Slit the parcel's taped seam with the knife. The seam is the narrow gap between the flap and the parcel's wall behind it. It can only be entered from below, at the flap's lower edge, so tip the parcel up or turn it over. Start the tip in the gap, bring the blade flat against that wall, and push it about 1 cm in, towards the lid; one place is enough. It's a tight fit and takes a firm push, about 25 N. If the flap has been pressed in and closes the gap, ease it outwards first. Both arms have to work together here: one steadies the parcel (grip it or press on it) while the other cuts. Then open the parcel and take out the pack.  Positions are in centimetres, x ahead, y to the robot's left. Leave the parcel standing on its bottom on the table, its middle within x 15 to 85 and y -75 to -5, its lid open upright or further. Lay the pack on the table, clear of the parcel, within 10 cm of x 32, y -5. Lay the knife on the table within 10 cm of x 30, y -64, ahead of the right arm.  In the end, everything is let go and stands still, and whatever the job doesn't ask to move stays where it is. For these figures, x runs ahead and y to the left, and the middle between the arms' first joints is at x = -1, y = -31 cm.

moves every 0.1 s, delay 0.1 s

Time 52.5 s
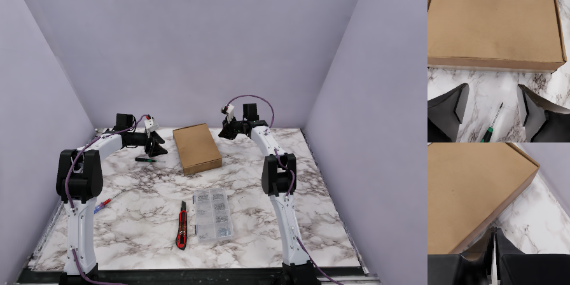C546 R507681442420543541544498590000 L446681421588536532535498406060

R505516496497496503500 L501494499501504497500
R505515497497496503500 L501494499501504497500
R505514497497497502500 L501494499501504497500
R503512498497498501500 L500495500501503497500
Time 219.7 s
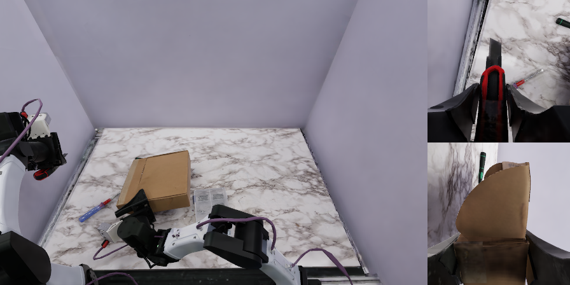C546 R437674350449522583488403519059 L372641365480569570596500528032

R495486500500498506490
R498487501501499503490
R499489501
R500492501
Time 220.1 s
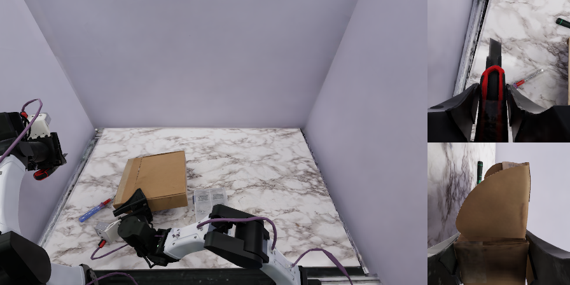C546 R435672350446520582494402520059 L372641365480569570596500528032

R501496502
R501499502
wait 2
R500511502
R499522503
R498533503
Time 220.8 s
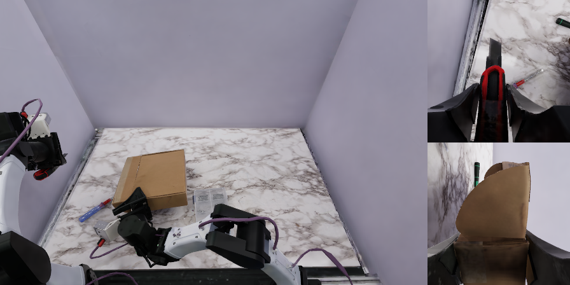C546 R435670350445519582495402519059 L372641365480569570596500528032

R498544504
R499546504500501496490
R501547503501501495490
R502541503501501496490
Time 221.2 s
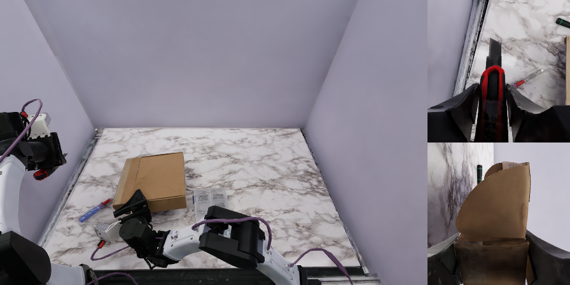C546 R433675350445517582498402519059 L372641365480569570596500528032

R503538503502501497490
R504539503501501496490
R505539502501501495490
R506537502501501494490
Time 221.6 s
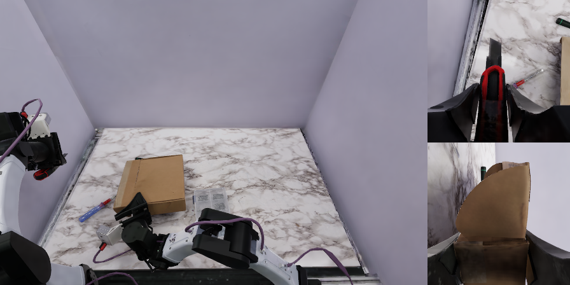C546 R433680350445514582500401517059 L372641365480569570596500528032

R506536502501501494490
R507534502501501494490
R507535502500501494490
R507536502500501493490
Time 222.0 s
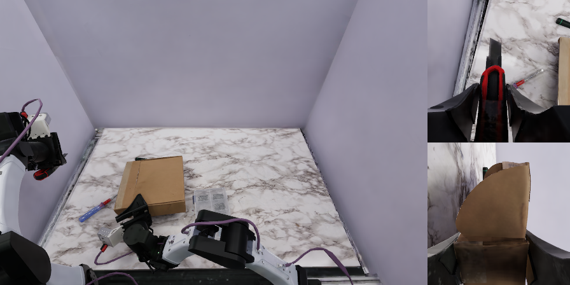C546 R432682350444513582501401516059 L372641365480569570596500528032

R508536502500501493490
R508534502500501493490
R508532502500501493490
R508530502500501493490
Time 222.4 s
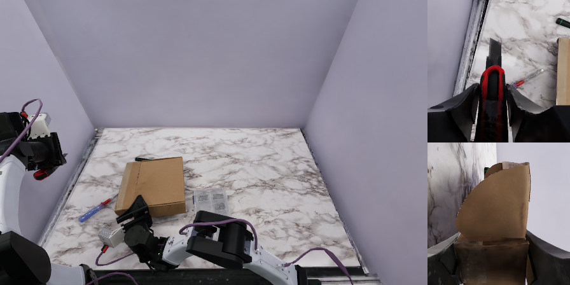C546 R432683350444512582501401515059 L372641365480569570596500528032

R508530502500501493490
R508531502499501492490
R508529502499501492490
R507521502499501494490
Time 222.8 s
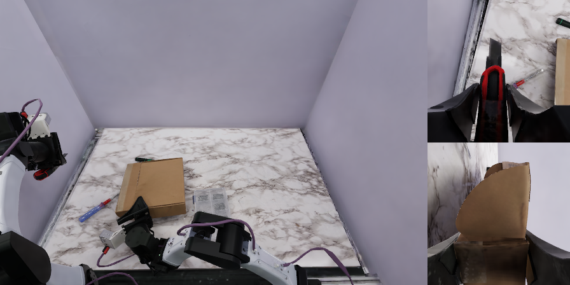C546 R433688350445514582498401515059 L372641365480569570596500528032

R506511501499501496490
R505510500499501497490
R504509500499501497490
R503509500499501497490
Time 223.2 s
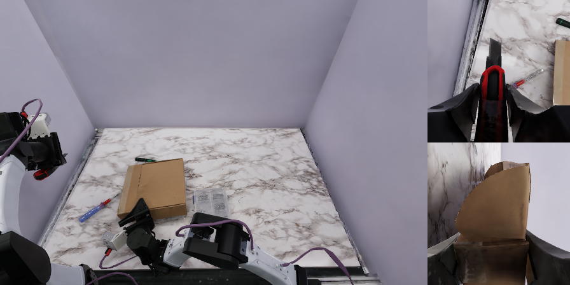C546 R433689350445514582497401514059 L372641365480569570596500528032

R503508500
R503508500
R502508500
R502507500
R501506500
R500504499
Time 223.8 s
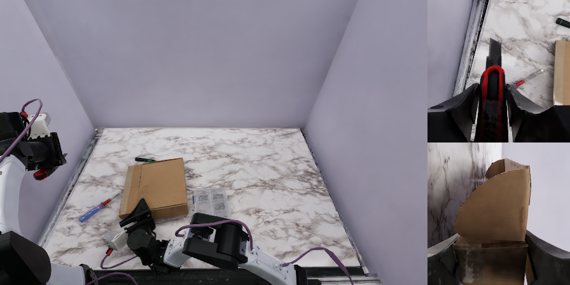C546 R434690350446514583496401514058 L372641365480569570596500528032

R498503499
R498502499
R498502499
R498502499
R498502499
R498502499
R498502499
R498502499
R499502499
R499502499
R499502499
R499502499
R499502499
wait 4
R499501500499499501522
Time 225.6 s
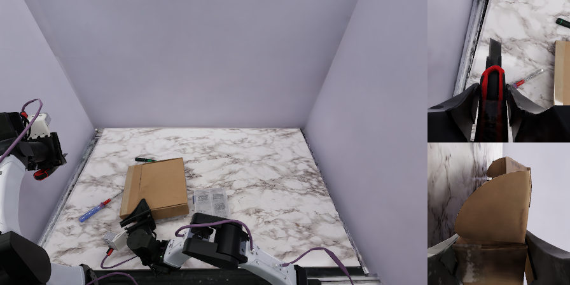C546 R434690350447515583495401514058 L372641365480569570596500528032

R499501500499499501522
R498500499499499501521
R499487502502501505500
R499488502502502505500
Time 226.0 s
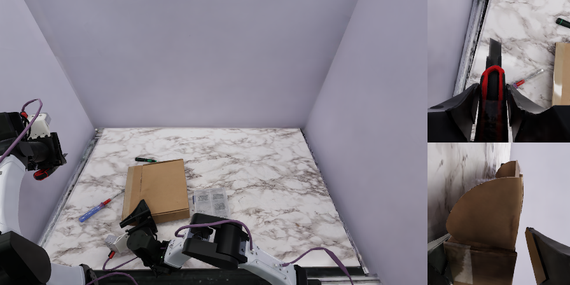C546 R434694350445519582491402517077 L372641365480569570596500528032

R500488502502502505500
R498491502498501498500
R496494502495500491500
R498498500489500487500
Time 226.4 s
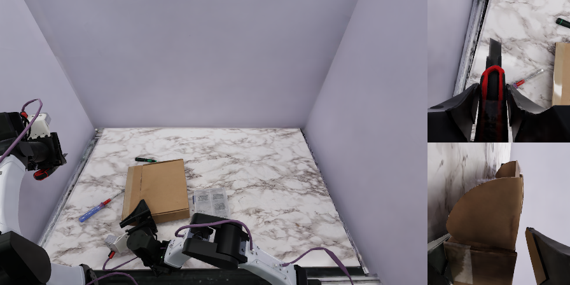C546 R434694350445521581489402518077 L372641365480569570596500528032

R501500497485501487500
R506499493484502487500
R510498490484502487500
R513498485485502488500
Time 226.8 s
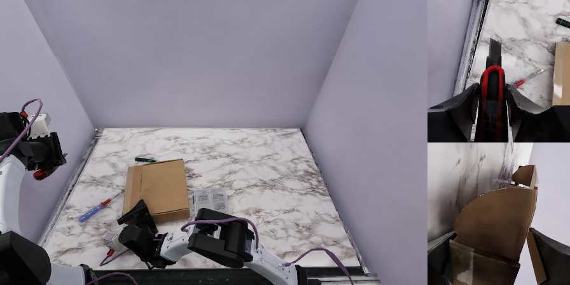C546 R434696349449538577478408531078 L372641365480569570596500528032

R515498481486501489500
R518496474489501491500
R521495467491500492500
R521481463494500494500
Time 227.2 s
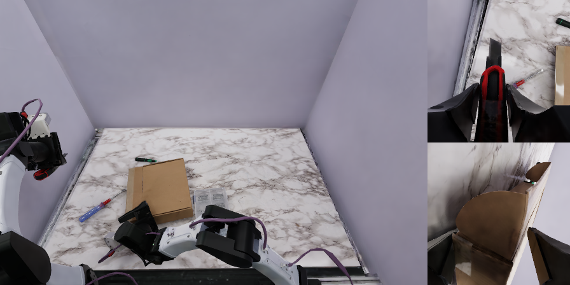C546 R438696346454552572472414543083 L372641365480569570596500528032

R521468462497499495500
R520446472
R521429484501500499507
R515436494
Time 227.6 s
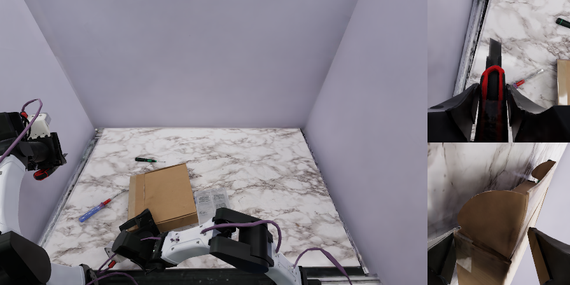C546 R445690336457561566464421550082 L372641365480569570596500528032

R508448500505501503500
R500462502506501505500
R496469503506501505500
R493467504507501507500
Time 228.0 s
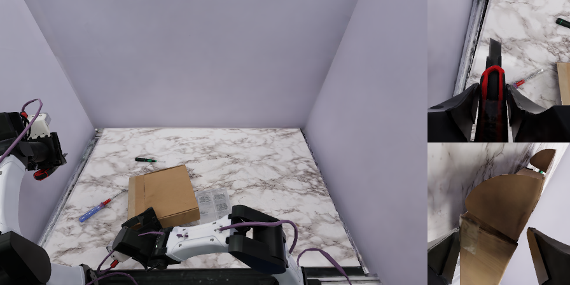C546 R449686334460565565460424551081 L372641365480569570596500528032

R491466504507501508500
R491466505507501509500
R491467505507501508500
R491471504506501508500
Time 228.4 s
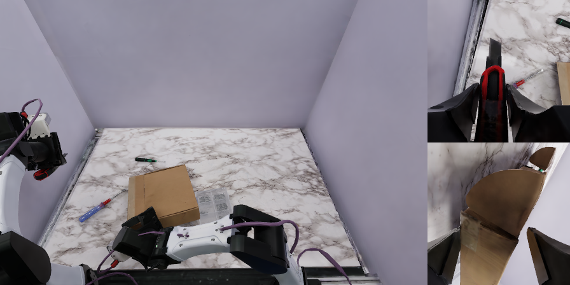C546 R449682335459562566463422550081 L372641365480569570596500528032

R492481503505501505500
R494491501503500503500
R497500501
R500504500
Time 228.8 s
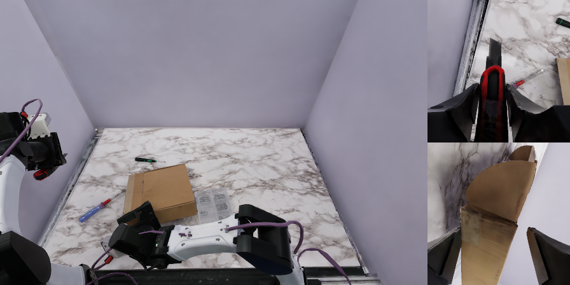C546 R447676336456557569468418547081 L372641365480569570596500528032

R501505500
R501506500
R501506500
R501506500
R501506500
R501505500
R501505500
R501505499
R502504500501501502500
R502503501502503505500
R503502501504504509500
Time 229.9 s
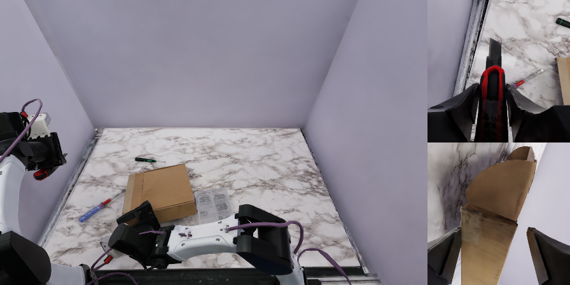C546 R446676336454555570469417546081 L372641365480569570596500528032

R505500501506506511500
R506497502507507514500
R505492502508508516500
R503492501507507514490
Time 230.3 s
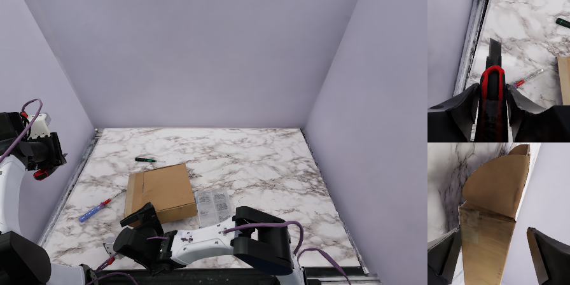C546 R448679336453549574477413543081 L372641365480569570596500528032

R502493500505505510490
R501495499503504507473
R503500498501503504480
R503503497501502503460
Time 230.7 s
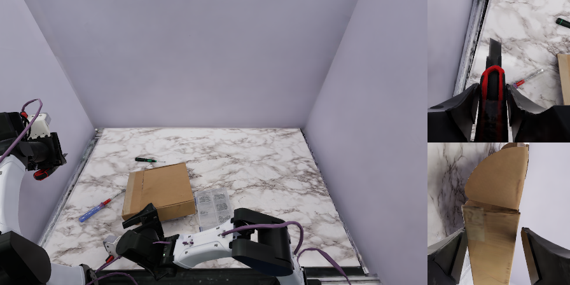C546 R447677336452542577485410540059 L372641365480569570596500528032

R504504497501502502460
R504504497500502502460
R504504498500502501460
R503503498
